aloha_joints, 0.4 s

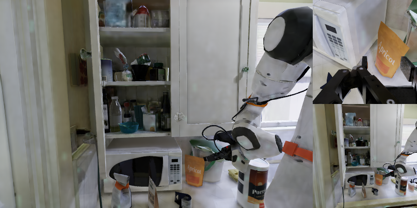R joints -1 -10 -37 -155 116 143 33, 448 -224 238, 86 8 -50, 6 -100 -5, 52. Camera -79 425 611, 85 -52 -10, -52 -85 -1
[-0.013, -0.169, -0.648, -2.707, 2.021, 2.494, 0.576, 0.62]

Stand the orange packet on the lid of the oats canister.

[0.013, -0.103, -0.641, -2.653, 2.126, 2.533, 0.676, 0.62]
